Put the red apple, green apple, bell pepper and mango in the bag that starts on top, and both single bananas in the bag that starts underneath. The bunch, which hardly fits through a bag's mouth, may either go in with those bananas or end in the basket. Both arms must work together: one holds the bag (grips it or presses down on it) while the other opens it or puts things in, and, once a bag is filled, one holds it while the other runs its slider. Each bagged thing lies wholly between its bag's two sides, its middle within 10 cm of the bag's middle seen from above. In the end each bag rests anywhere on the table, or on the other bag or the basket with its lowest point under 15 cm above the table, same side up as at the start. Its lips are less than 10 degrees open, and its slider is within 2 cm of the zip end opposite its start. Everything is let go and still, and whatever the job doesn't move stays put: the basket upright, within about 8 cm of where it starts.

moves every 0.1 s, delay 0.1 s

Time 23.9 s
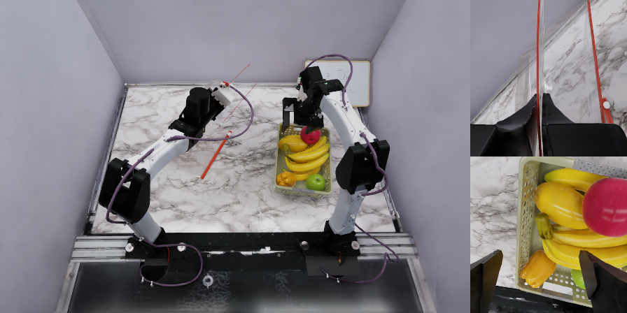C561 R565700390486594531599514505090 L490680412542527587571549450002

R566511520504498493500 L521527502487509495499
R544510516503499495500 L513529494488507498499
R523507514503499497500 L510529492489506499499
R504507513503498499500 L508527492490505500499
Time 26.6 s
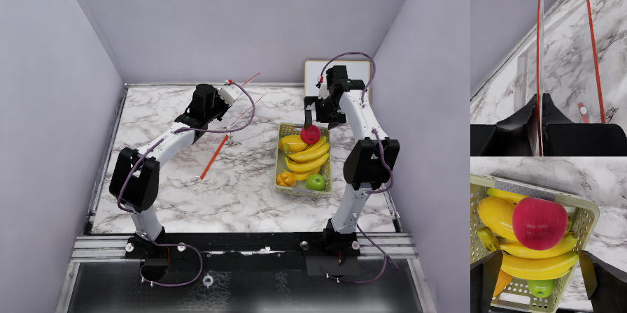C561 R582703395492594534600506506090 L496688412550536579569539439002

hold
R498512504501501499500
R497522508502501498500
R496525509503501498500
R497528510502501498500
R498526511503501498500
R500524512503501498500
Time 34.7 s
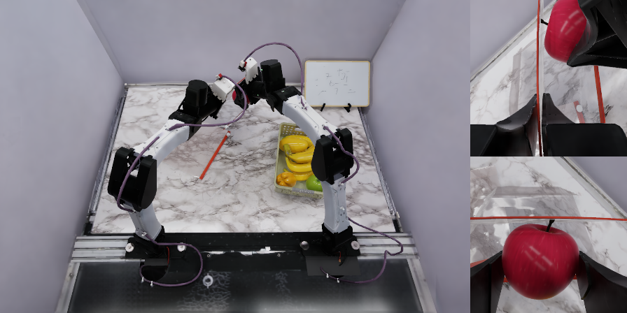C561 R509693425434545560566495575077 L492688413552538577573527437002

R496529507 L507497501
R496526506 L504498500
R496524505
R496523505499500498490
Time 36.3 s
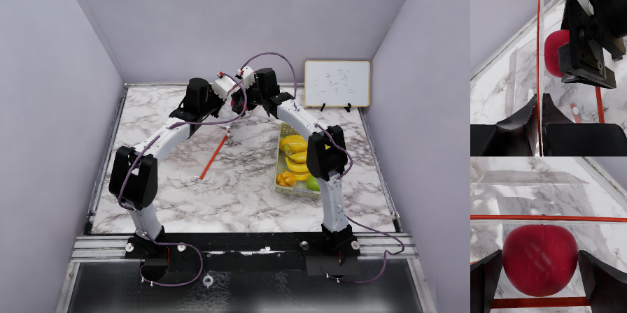C561 R507704427436549559566497575087 L493688414554538576572526436002

R500496500
R501496501
R501497500
R501497500
R501497500
R501497500
R501497500
R501497500
R501497500
R501497500
R501497500
R501497500
R511481489499500499500
R521464477498500497500
R520453478499500499480
R515444483502500501480
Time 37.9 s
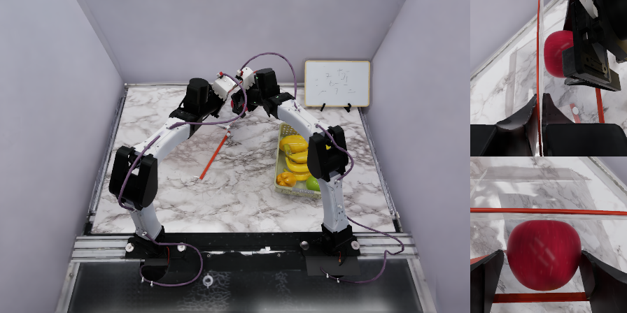C561 R509700423436551558565496576083 L493688413554538576572526436002

R510459492502500502460
R507481497500500500464
R507495498498500499472
R507498498497500499491
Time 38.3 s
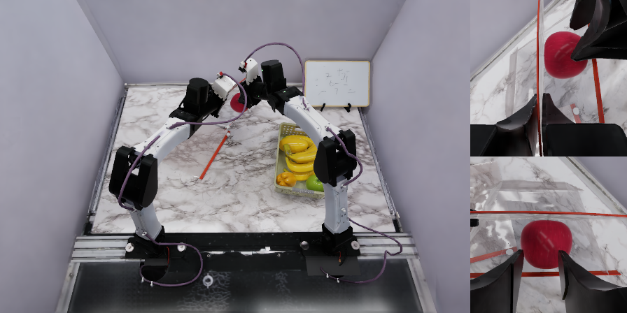C561 R510690422435548560565495575034 L493687414553537576573526436002

R506497499
R506495500
R505496500
R500503504500500501500
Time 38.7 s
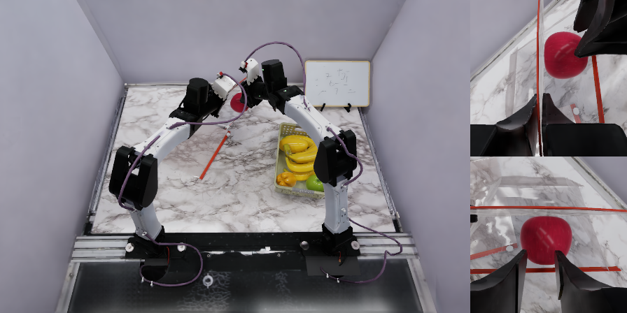C561 R512690422436549560566495575033 L493687414553537576573526436002

R495511507501500502500
R491518508
R490523509
R490529508
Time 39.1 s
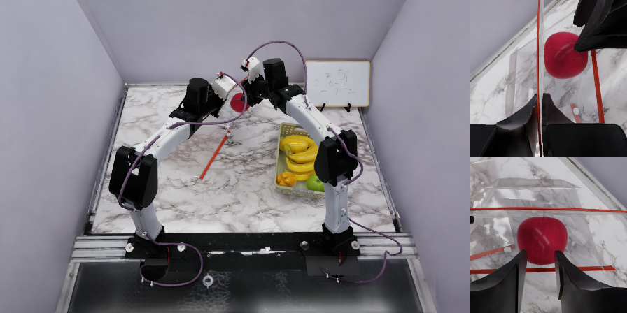C561 R512688423436546561566494575033 L493687414553537576573526436002

R491535506
R491537504497499500500
R492535502497499500500
R492532502
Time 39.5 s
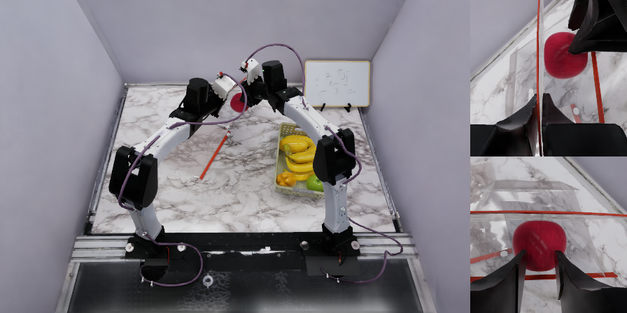C561 R511693425436546561566494575033 L493687414553537576573526436002

R492531501497499499500
R492531501497499499500
R492530501497499499500
R492528500497499499500
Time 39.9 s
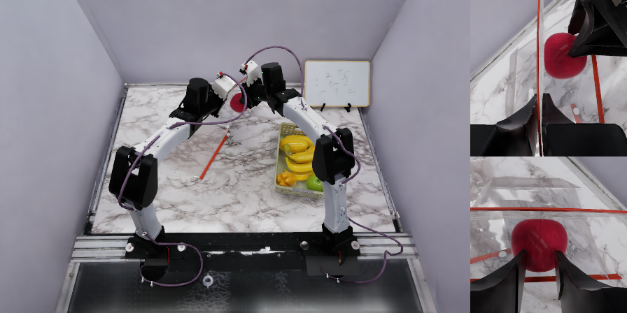C561 R511695425436547561566494575033 L493687414553537576573526436002

R493525500
R493523499
R493523500
R493522499
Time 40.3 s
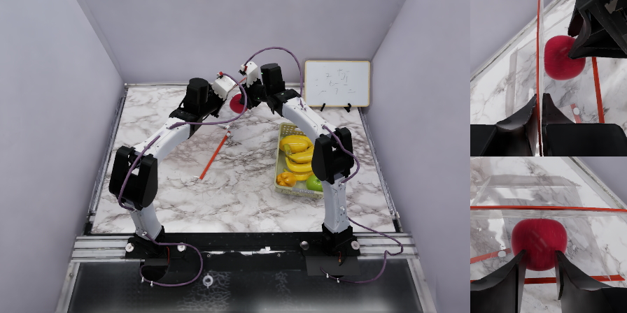C561 R511697425436547561566494575033 L493687414553537576573526436002

R495521499
R496516499
R496506499
R496497499
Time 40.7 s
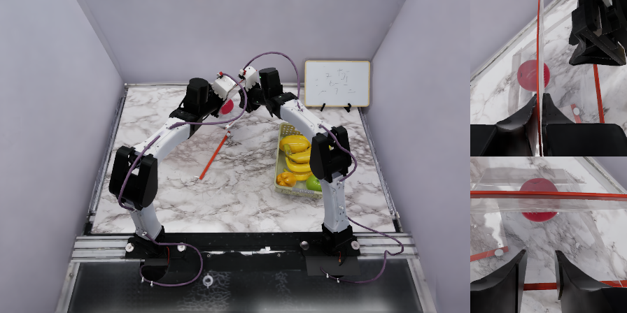C561 R510703425436550559566496575033 L493687414553537576573526436002

R497494499
R498495499
R499496499
R500496499
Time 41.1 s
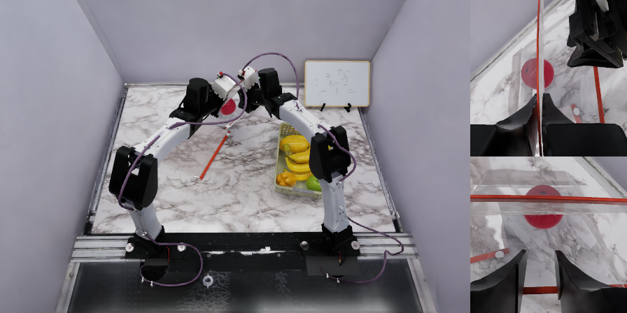C561 R510702425436549559566495575033 L493687414553537576573526436002

R500496499
R500496499
R500497499
R501497499
R501497499
R501497499
R501497499
R501497499
R501497499
R508483490498500499500
R516469480496499497500
R524450472496500497500
R528435469497500497500
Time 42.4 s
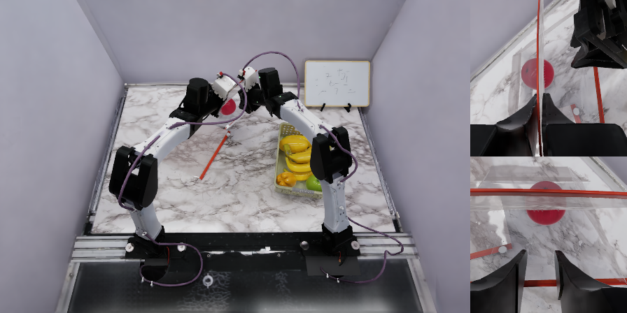C561 R511699421437553557566497575033 L493687414553537576573526436002

R540451461495506493540
R553475455491512488540
R566509444485517482540
R573533439479521478513
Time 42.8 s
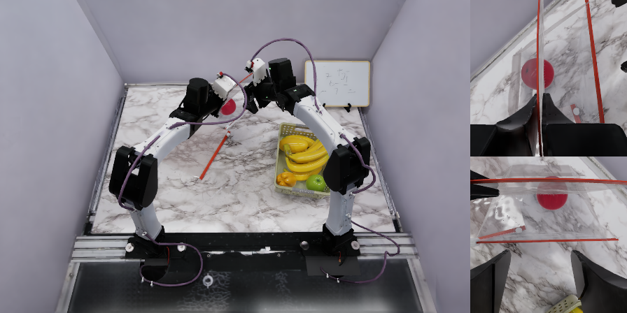C561 R523683405444559558570496571079 L493687414553537576573526436002

R574544437477522477509
R573545435476522477500
R573540434477522477500
R573535434478522477500
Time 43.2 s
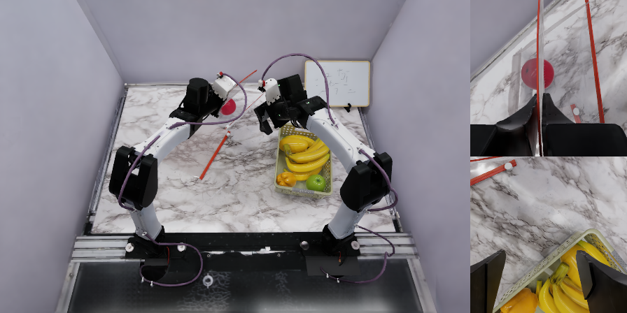C561 R538694387464578552579496561083 L493687414553537576573526436002

R572533434479523477500
R572533433479522477500
R572534431479522477500
R571533431479521477500
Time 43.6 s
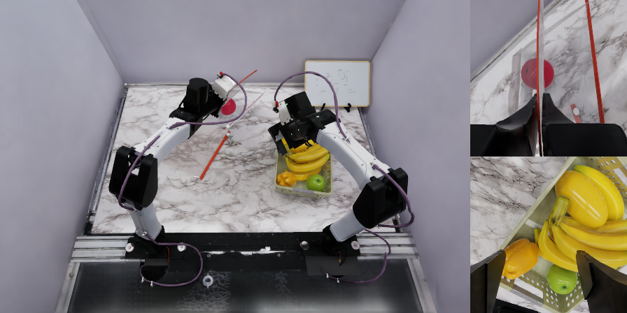C561 R557703365490591539588490546083 L493687414553537576573526436002

R568533433479519478500
R564532436480517479500
R547522455485513484500
R532512472490508488500
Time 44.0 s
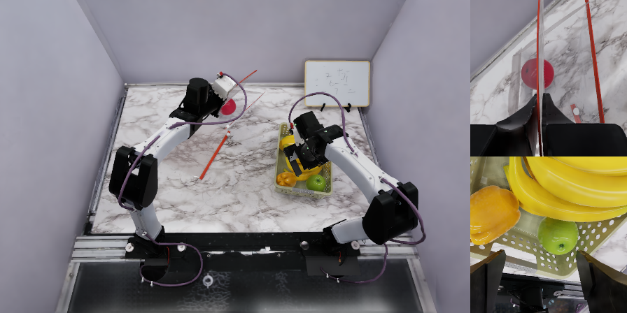C561 R571712349506597525592484536083 L493687414553537576573526436002

R518503488494505492500
R514502493496504493500
R513502493495503493500
R513502493495503494500
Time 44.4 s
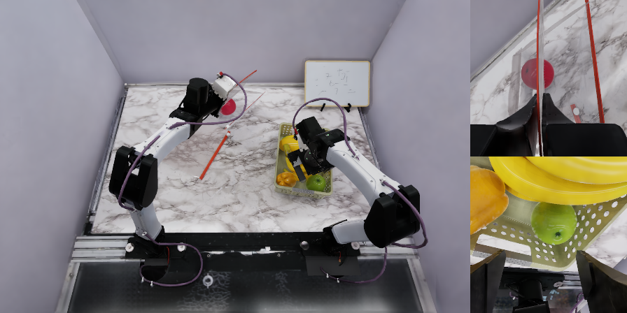C561 R573712348510597524592482534083 L493687414553537576573526436002

R512502494496502495500
R508502496497502496500
R504503498497501497500
R501503499
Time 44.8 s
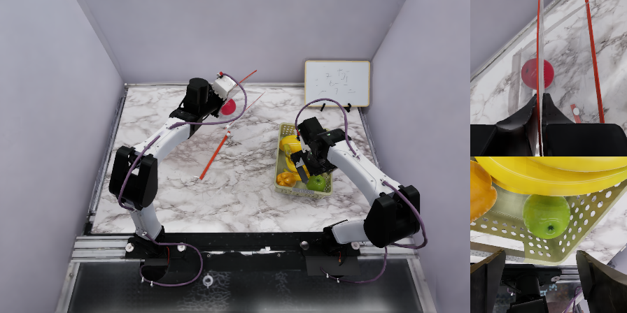C561 R575712347514597521592479533083 L493687414553537576573526436002

R500502500
hold
R498498502
R498498502
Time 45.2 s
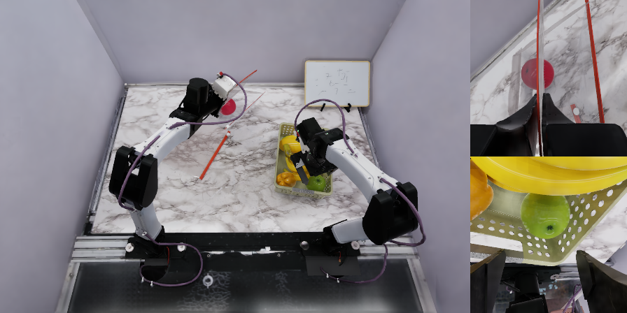C561 R576713347515597520592479533083 L493687414553537576573526436002

R498498502
R498499502
R498499502
R498499501
R499498501
hold
R502509507507492503500
R504520512513483505500
R506533513513484505500
R506540514510487505500
R503544513504492503500
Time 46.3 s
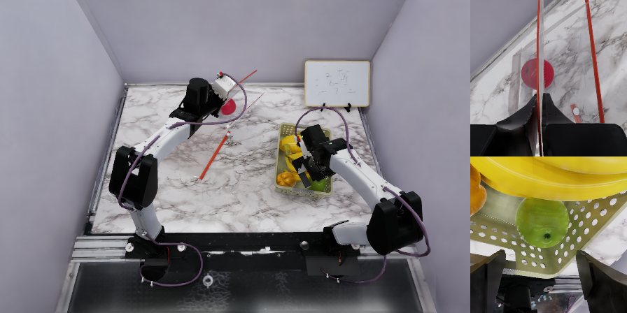C561 R578720346511596527589478540083 L493687414553537576573526436002

R503548507499496502500
R501537504498497501500
R500525499498498501500
R500514497499498501500
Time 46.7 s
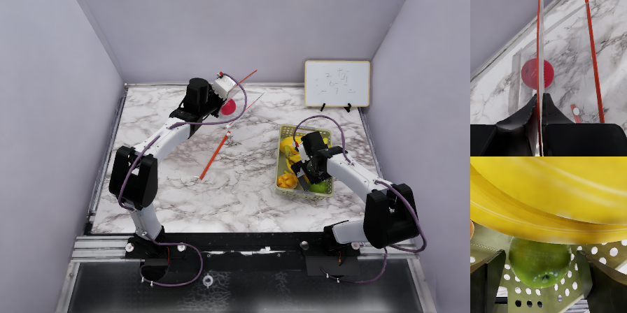C561 R579730349510596528588478542083 L493687414553537576573526436002

R500509497
R500508497
R500508496498498501500
R500507496498498501500
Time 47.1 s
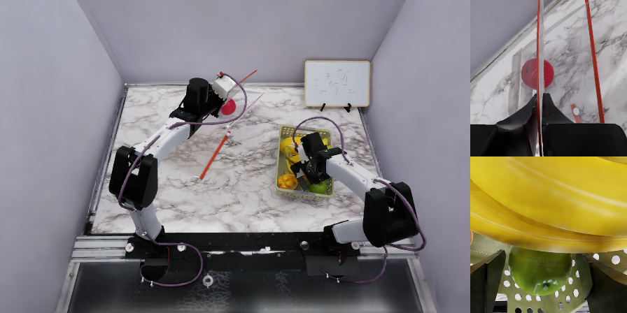C561 R579730349510595529588478542083 L493687414553537576573526436002

R501505496
R501504496
R501502497
R500501498
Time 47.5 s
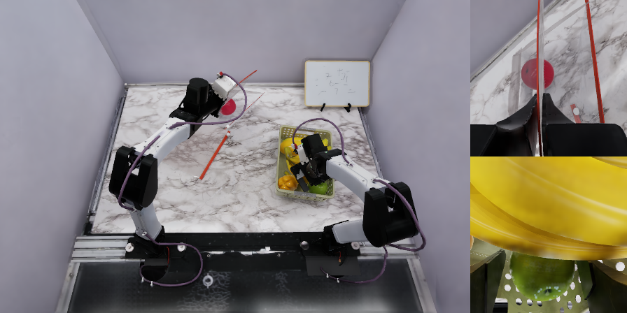C561 R579732348508596528588480544083 L493687414553537576573526436002

hold
hold
R500500499499500500472
R500500499499500500472
R500500499500500500478
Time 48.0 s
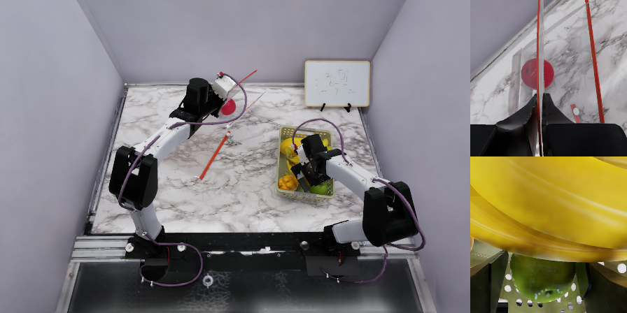C561 R579732348509596527587480544070 L493687414553537576573526436002

R500499500500501500486
R500499500500501500487
R500499500500501500487
R502477485495502499490
R503455470491503498490
R500433474494502499490
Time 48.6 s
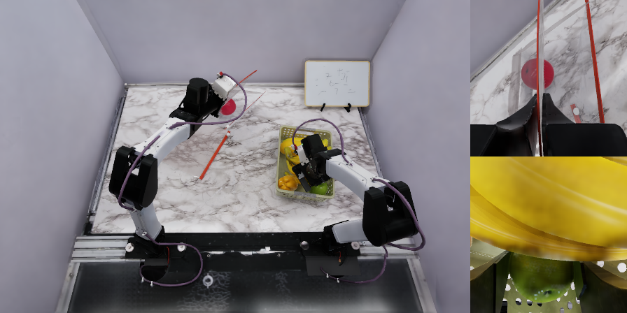C561 R580727345509597523588481544069 L493687414553537576573526436002

R496420483500501500490
R487424497504498503490
R479432505506495505490
R465446521508491512490
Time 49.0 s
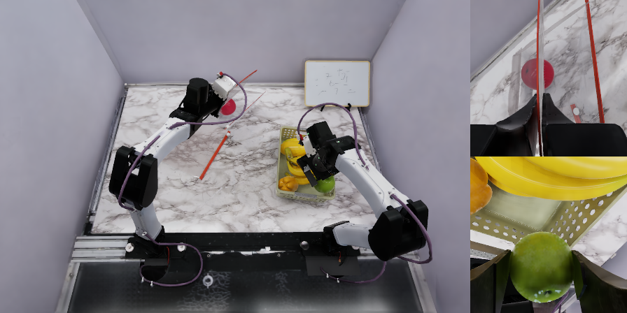C561 R577706345507596527588482544069 L493687414553537576573526436002

R453456534509486517490
R440465551512483523490
R431469563516480526490
R426468571519479529490
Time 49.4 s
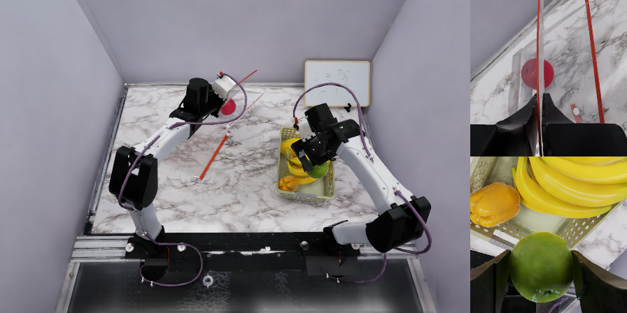C561 R565696356488594533585492552069 L493687414553537576573526436002

R423465576522478530490
R422461577523478531490
R421459576524478532490
R422457574524478532490
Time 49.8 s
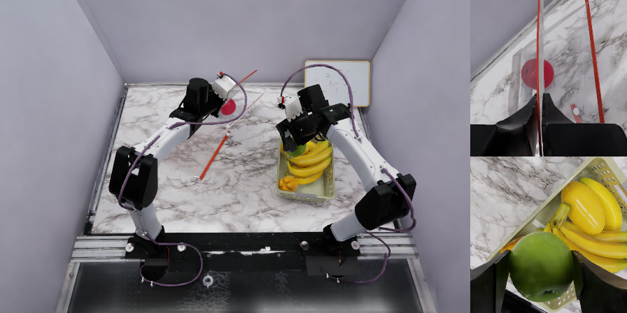C561 R547691375460583539576505565069 L493687414553537576573526436002

R422454573524478532490
R423452573524478532490
R424450571524478532490
R429455569524479528490
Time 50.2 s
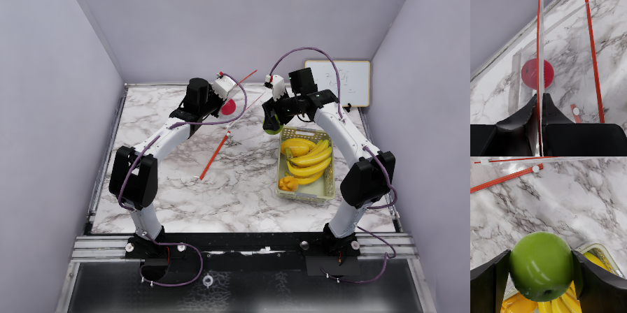C561 R529686396435564541562514577069 L493687414553537576573526436002

R435460568523480524490
R452465547519485518490
R468469526515489513490
R481471506512493509490
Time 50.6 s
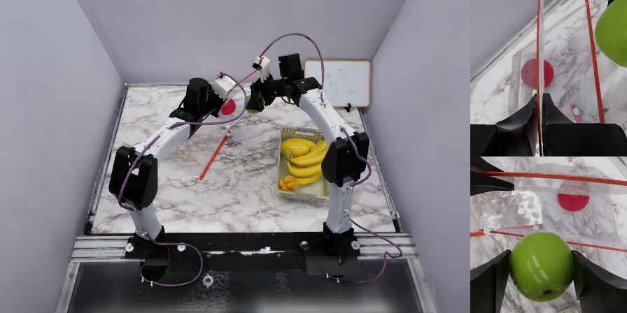C561 R516685412421548538550515585069 L493687414553537576573526436002

R485467502512494507490
R487469503511495506490
R488471502510496506490
R489472502510496505490
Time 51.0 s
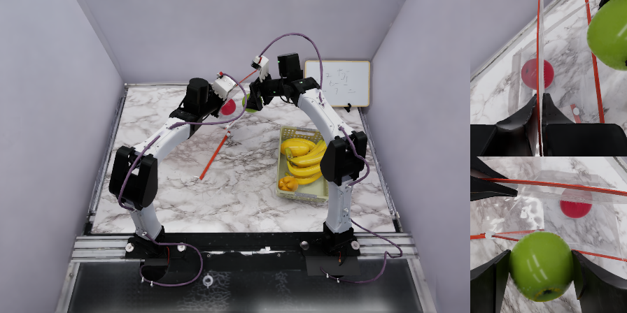C561 R515682413419546537548514587069 L493687414553537576573526436002

R491477501509497504490
R494482500506498502490
R498487500504500501490
R502490500
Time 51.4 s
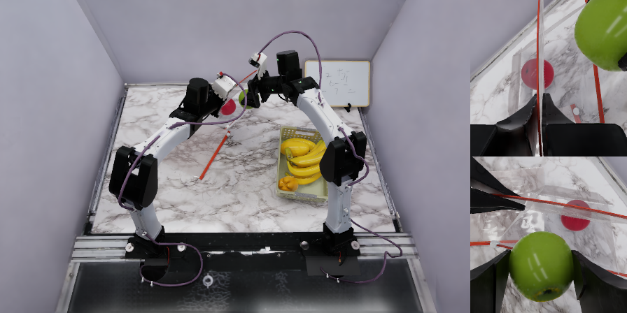C561 R512678413417540538545509589069 L493687414553537576573526436002

R503495499
R503498499
R502501500
R502504500
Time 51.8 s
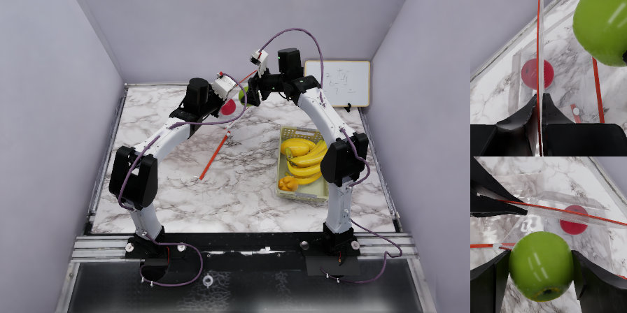C561 R512676413416539538545508589069 L493687414553537576573526436002

R502505501
R502505501
R502505501
R502505501
R502505501
R502505500
R501505500
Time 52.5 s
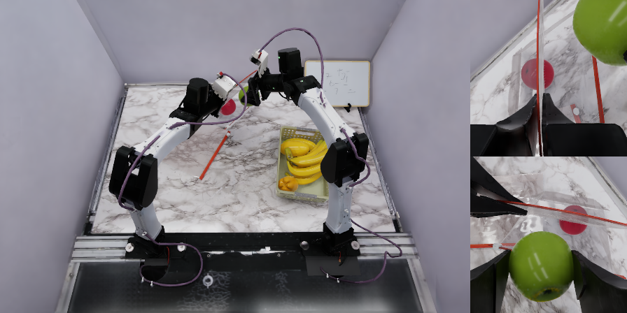C561 R512676413417539539545508589069 L493687414553537576573526436002

R493511511499506503490
R484518521500511507490
R483518521500511508490
R477525519501509506490
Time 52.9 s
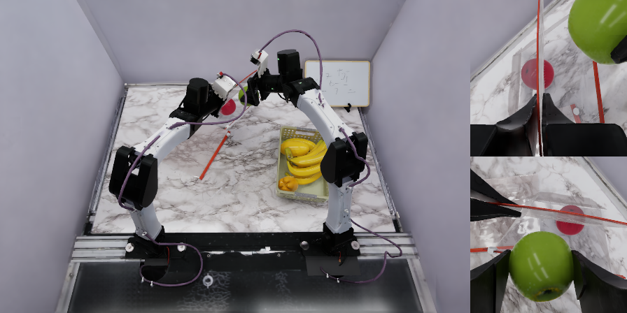C561 R511679416419538544551510586069 L493687414553537576573526436002

R474529518502506505490
R477531516501504503490
R481542515499502501490
R486546513497502500490
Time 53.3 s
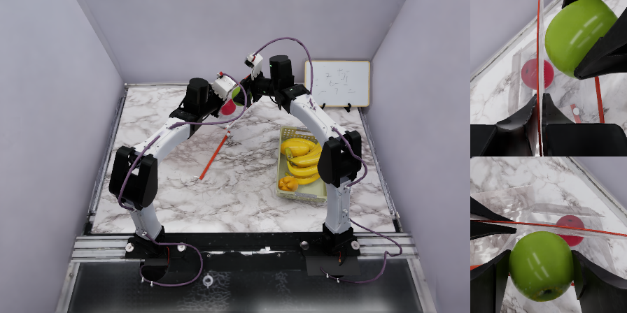C561 R505683419419534548554509584069 L493687414553537576573526436002

R490544511497501500490
R490541510
R490535508
R491533506498500499490
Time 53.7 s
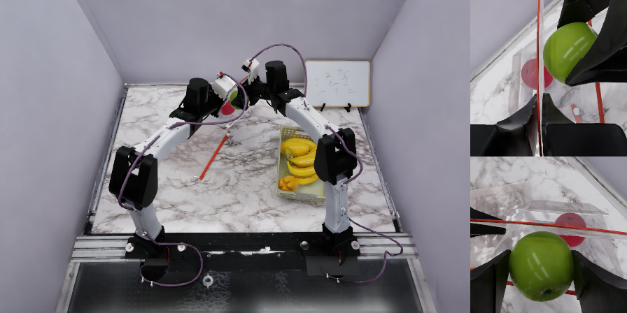C561 R504689421419534548554509584069 L493687414553537576573526437002

R491533505
R491534504497500498490
R491535504497500498490
R491536503496500498490
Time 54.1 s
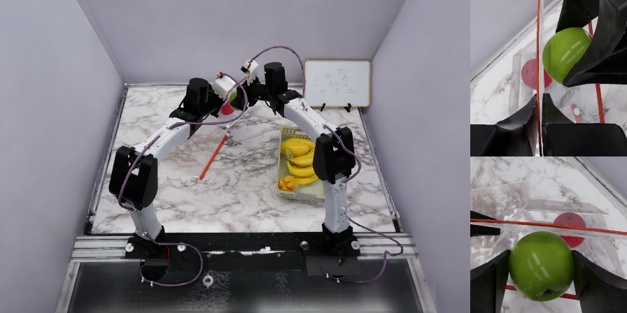C561 R504691421420535548554509583069 L493687414553537576573526437002

R491535503497499498490
R492532503497499499490
R493528502
R493525502
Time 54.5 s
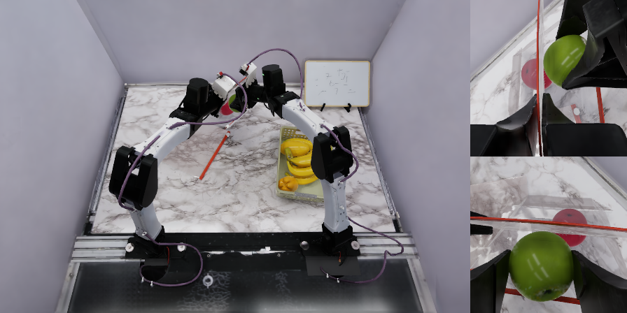C561 R503695422420536548555510583069 L493687414553537576573526437002

R494522501498499499514
R494522501498499499510
R494522501498499499508
R494521501
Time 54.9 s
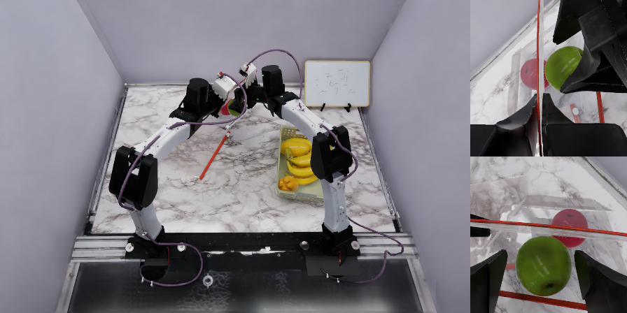C561 R502696422420536548554510583079 L494688413554538575572525436002

R497516500
R499506500 L499499501
hold
R501495501 L499499501
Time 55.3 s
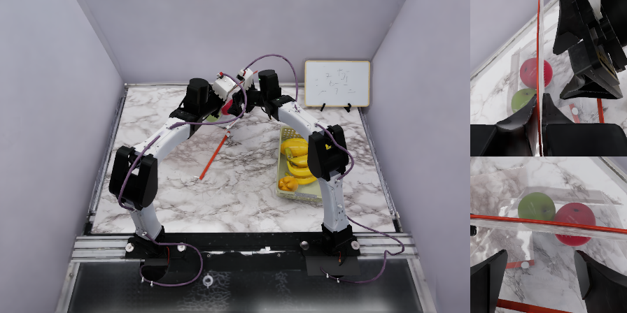C561 R501702422420538546554511583079 L494688413554538575572525436002

R501495500
R501496500 L499499501
R501496500 L499499501
R501496500
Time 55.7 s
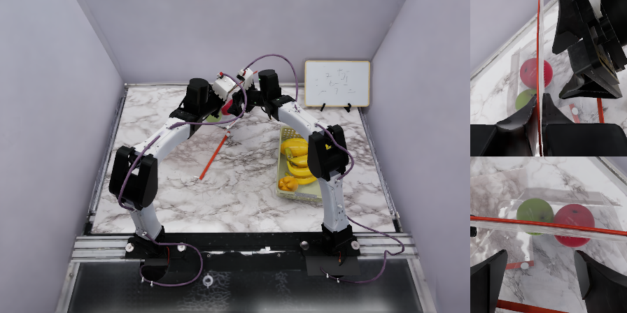C561 R501702422420538547554511584079 L493688413554538575572526436002

R501496500
R501496500
R501496500
R501496500
R501497500
R501497500
R501497500
R501497500
R506486494500500499500
R511476488499499497500
R520461485498499497500
R526447485
R533439489498504501495
R539439492497508504495
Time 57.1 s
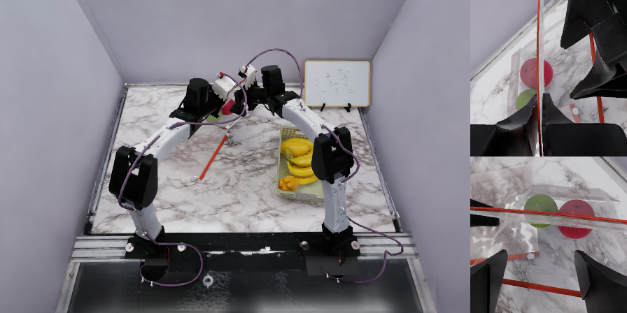C561 R506691418421541546554510583078 L493688413554538576572526436002

R542465482488520503500
R540491473479531502500
R537517459471536500500
R535531454468538499500
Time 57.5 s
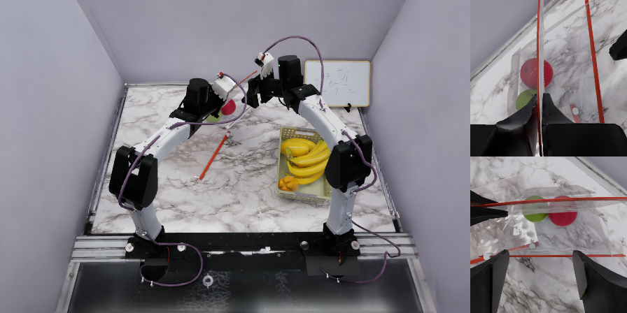C561 R519680412432544558570519568075 L493688413554538576572526436002

R531536451467537498500
R529534449468536498500
R529531448469536498500
R531530447470537498500
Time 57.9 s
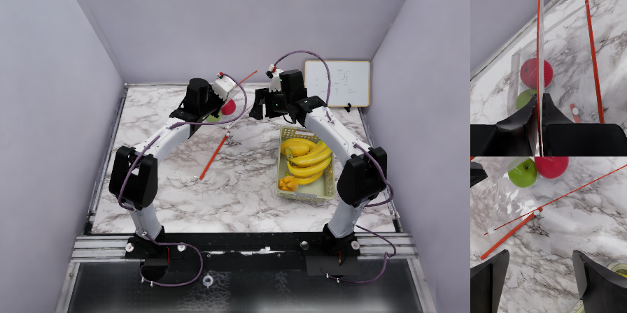C561 R527689398451562562587533536075 L493688413554537576572526436002

R532530446470537498500
R532530445470538498500
R531530445470538497500
R531531444469538497500
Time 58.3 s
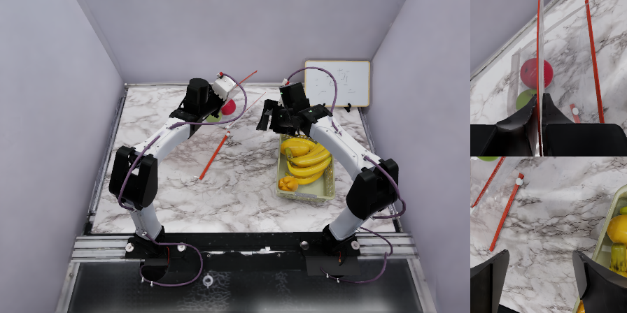C561 R535694383471577557593537498075 L493688413554537576572526436002

R530531444469537496500
R531531443469537496500
R532530443470537495500
R533528442471536494500
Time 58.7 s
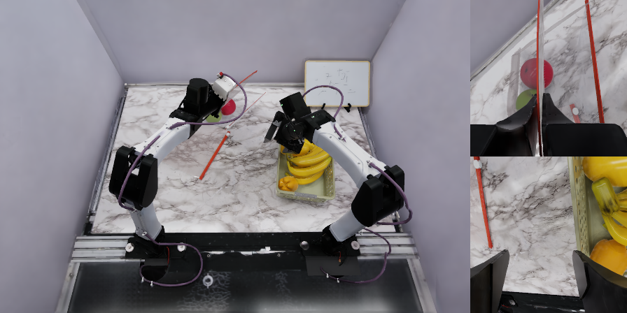C561 R543702367488591539584530456075 L493688413554537576572526436002

R533527442471536494500
R533526443471535494500
R533527446472533494500
R534527449473530494500
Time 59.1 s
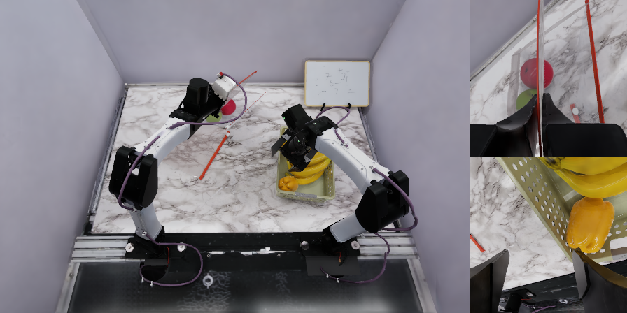C561 R549708355498598522571517431075 L493688413554537576572526436002

R526519462479522495500
R516512473485514497500
R508505483490508498500
R506504486492505498500
